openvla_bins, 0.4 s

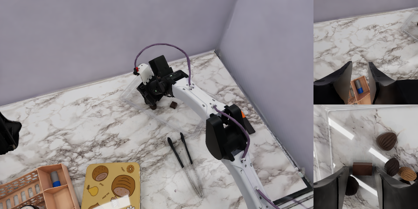R -31 -33 892, -53 12 84, 57 -69 46, 44. L -350 48 474, -14 -54 83, 99 -13 8, 30. Camera 765, 0 -53 -85

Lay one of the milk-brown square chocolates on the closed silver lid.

128 127 128 128 128 128 133 128 128 128 128 128 128 88
